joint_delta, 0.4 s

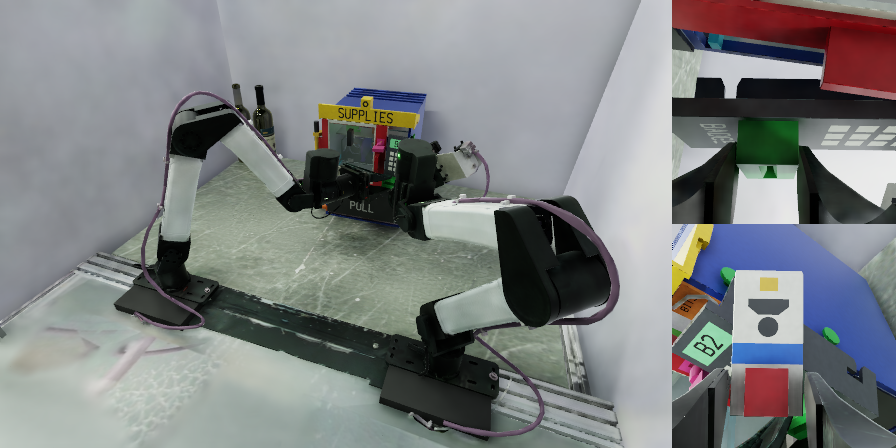R joints 40 55 26 32 48 50, 314 -179 270, 99 -13 4, -5 -61 -79, 33. L joints -51 110 53 50 -20 -95, 367 -91 179, 86 -49 -12, 13 0 99, 26. Camera -447 -266 627, 77 29 -58, 35 -94 0

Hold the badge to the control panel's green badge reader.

R442521511400446492467 L500500500500500500474
